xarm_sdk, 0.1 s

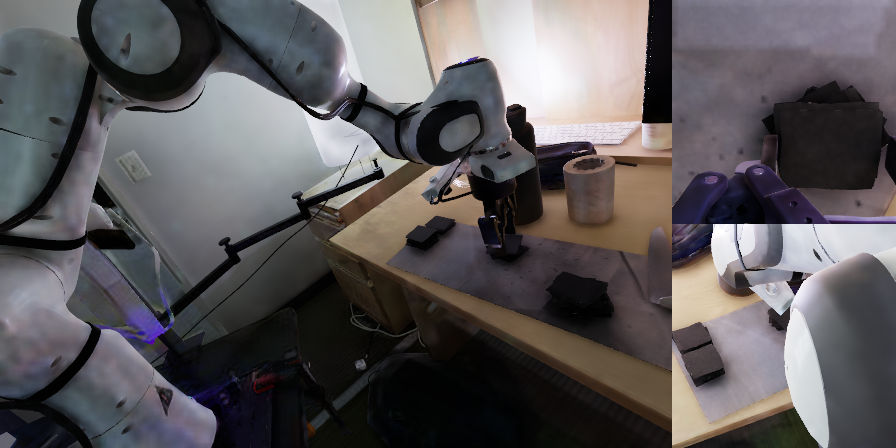R 670 147 26, 0 -1 -100, 75 67 0, 67. Camera 387 -373 457, -1 91 -42, 91 -17 -38
arm.set_servo_cartesian([669.7, 147.0, 26.0, -179.9, 0.3, 131.7])
arm.set_gripper_position(645)

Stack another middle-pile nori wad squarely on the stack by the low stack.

arm.set_servo_cartesian([668.5, 146.2, 26.7, -179.9, 0.3, 132.7])
arm.set_gripper_position(250)
